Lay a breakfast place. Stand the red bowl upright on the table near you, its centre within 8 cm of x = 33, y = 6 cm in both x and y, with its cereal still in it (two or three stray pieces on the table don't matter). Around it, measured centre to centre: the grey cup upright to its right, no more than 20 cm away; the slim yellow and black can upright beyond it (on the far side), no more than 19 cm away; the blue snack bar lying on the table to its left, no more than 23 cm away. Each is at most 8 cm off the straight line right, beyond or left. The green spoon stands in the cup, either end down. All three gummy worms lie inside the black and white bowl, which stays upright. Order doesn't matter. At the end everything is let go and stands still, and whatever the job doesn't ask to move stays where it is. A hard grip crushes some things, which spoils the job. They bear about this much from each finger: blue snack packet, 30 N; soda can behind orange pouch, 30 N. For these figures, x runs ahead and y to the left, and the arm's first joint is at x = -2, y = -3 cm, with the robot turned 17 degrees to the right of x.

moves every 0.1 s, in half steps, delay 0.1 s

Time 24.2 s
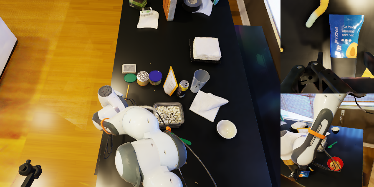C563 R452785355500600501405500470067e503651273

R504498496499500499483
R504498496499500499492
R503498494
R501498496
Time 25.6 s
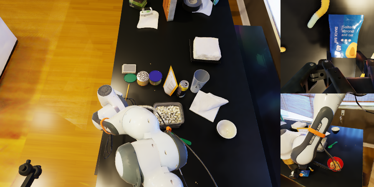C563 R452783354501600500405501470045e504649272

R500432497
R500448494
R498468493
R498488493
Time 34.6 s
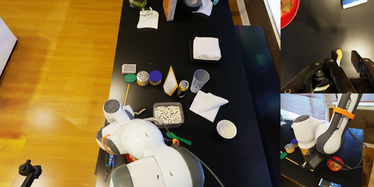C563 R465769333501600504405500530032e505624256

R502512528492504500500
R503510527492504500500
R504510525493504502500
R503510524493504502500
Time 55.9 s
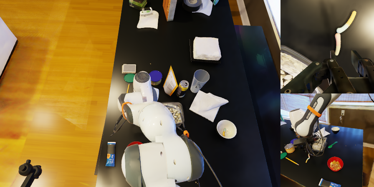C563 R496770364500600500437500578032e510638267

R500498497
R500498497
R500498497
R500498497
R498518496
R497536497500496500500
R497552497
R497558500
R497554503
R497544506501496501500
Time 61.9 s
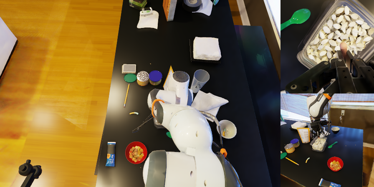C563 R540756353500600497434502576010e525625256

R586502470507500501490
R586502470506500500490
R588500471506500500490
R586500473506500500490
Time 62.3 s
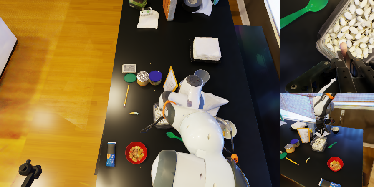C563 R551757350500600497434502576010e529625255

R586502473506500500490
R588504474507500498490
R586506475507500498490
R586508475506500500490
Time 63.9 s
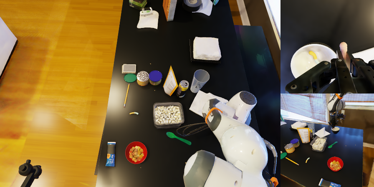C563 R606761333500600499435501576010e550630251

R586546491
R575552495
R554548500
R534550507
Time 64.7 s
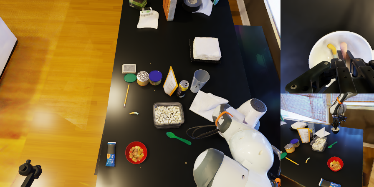C563 R617771329499600498435501576010e557639253

R515530513
R515528513
R513524512
R513524512
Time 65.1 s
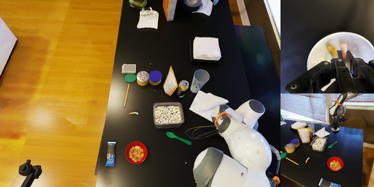C563 R617775330499600498435501576010e557641254

R513524512
R513518512
R513514512
R513510512
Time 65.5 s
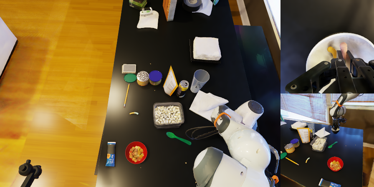C563 R617777330499600498435501576010e558643255

R512510511
R512510511
R509510508
R507506504
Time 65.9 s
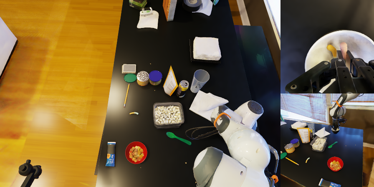C563 R618777331500600499435500576010e558643255

R506504503
R501500501
hold
R496498502
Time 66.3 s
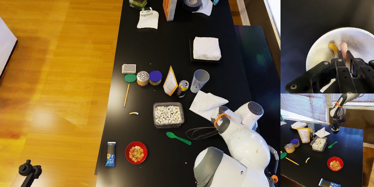C563 R619778331501600500435500576010e559644255

R496498502
R496498502
hold
hold
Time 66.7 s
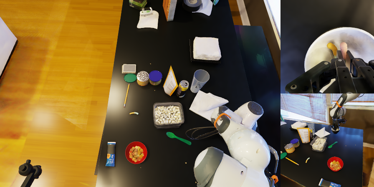C563 R619778331500600501435500576010e559644255

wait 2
R500498497499500501514
R500498497499500501513
R499498499499500501513
R499498499499500501505
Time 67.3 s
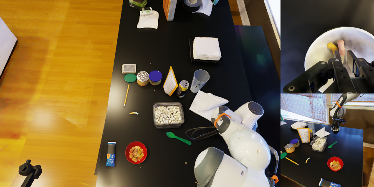C563 R619778331500600501435500576020e559644255

hold
hold
hold
hold
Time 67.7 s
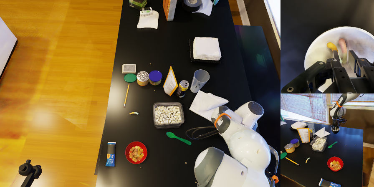C563 R619778331500600501435500576022e559644255

hold
hold
hold
hold
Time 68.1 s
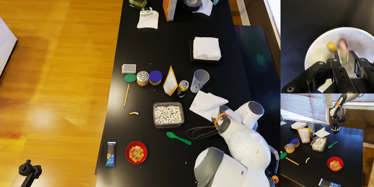C563 R619778331500600500435500576022e559644255

hold
R500490500
R500480500
R492458500
R484436499
R458428502499502499509
R434428502499504499509
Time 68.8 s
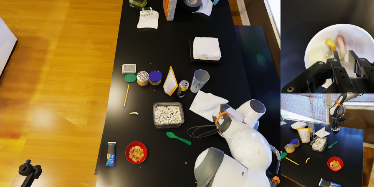C563 R619773333499600501435499576023e558642254

R414434500499508499507
R401440497499512499500
R401444494499516499500
R402446493497518497500
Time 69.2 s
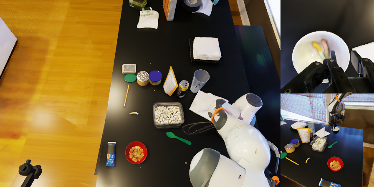C563 R609764336499600501436499576032e552635253

R403448491497518497500
R403452491497518497500
R403458491497520497500
R405464490497520497500
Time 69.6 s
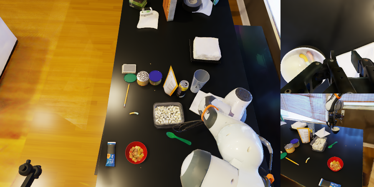C563 R594757339499600501441499581032e545628252

R405470492498522496500
R405474492498522496500
R405480495498522496500
R408484498500522497500
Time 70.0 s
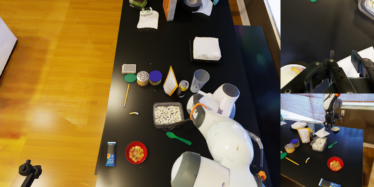C563 R581754341498600500447499585032e539624251

R409488499501524496500
R411492501501524496500
R411496503501524496500
R411500506503524494500
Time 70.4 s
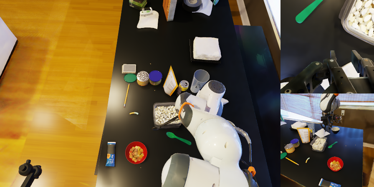C563 R565753343498600498455500589032e533622251

R411502509503524494500
R413504510503526494500
R414506509504526496500
R416506510505524494500
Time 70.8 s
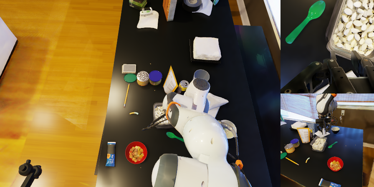C563 R550755346498600498464501593032e527621252

R417508512505524494500
R417508512505524494500
R417508514503524494500
R417510514503524494500
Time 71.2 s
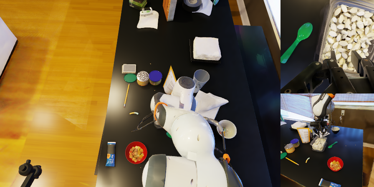C563 R538755348498600498471501596032e523621253

R419514516504524496500
R420518520504524496500
R421520523504524496500
R422520527504524496500
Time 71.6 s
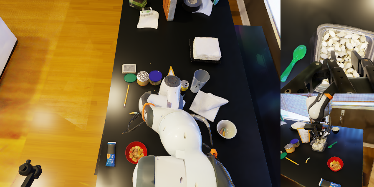C563 R523756350498600498480501598032e518622254

R421520531504522496500
R421520534505522494500
R420522536505522494500
R418524534504522496500
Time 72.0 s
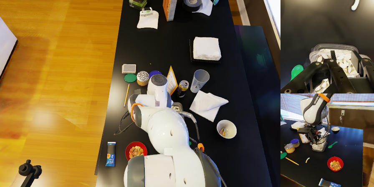C563 R510758352498600498488502599032e512624256

R418528534504520496500
R421530534504518496500
R448524528503516494500
R455526527503514494500
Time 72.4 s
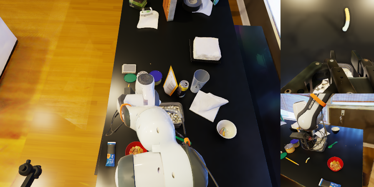C563 R495761356498600499495501600032e507627259

R462526525503514494500
R463526523501512496500
R473520518501510496500
R477524517501510496500
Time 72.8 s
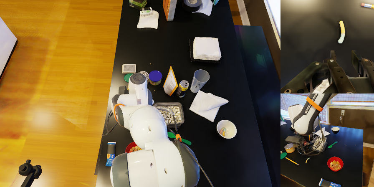C563 R488763358498600499498501600032e503630261

R484524515501510496500
R486526512501510496500
R488524511501508496500
R489524512501508496500
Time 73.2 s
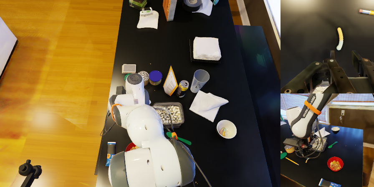C563 R486766359498600499500501600032e502632263

R489522512501508496500
R489520512504508496500
R491520510504508496500
R495516509504508496500
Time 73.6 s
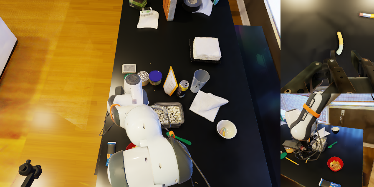C563 R484768359498600498501502600032e501634264

R498512511504506496500
R502508513504506496500
R503506511504506496500
R503506511504506496500
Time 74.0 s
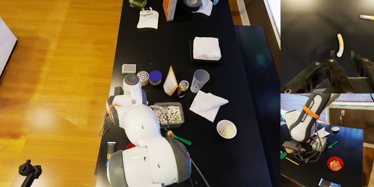C563 R483769359498600498501502600032e500635264

R503508508504506496500
R500508508503504497500
R499506507
R500504506
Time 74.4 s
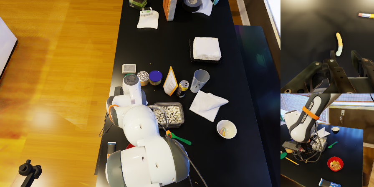C563 R484769360500600499503501600032e499636264

hold
hold
hold
hold
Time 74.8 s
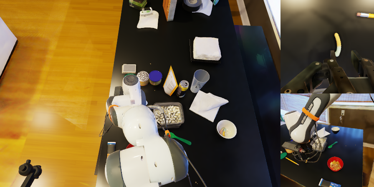C563 R484770361500600500504500600032e499637265

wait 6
R499516499
R497536500500496500500
R497552500
R496558502
R495554503
